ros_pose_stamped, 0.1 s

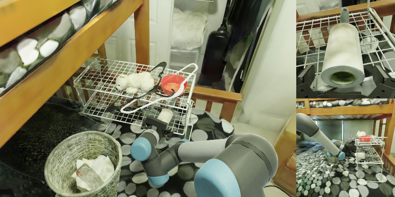R 755 50 194, 57 -69 -44, -80 -58 -14, 84. Camera 144 470 989, 66 -38 -65, -50 -87 0
pose: {position: {x: 0.7546, y: 0.0498, z: 0.1941}, orientation: {x: 0.740, y: -0.418, z: 0.493, w: 0.186}}
gripper: {position: 0.0845}

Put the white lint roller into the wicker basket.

pose: {position: {x: 0.7641, y: 0.0384, z: 0.1912}, orientation: {x: 0.739, y: -0.418, z: 0.494, w: 0.186}}
gripper: {position: 0.0846}
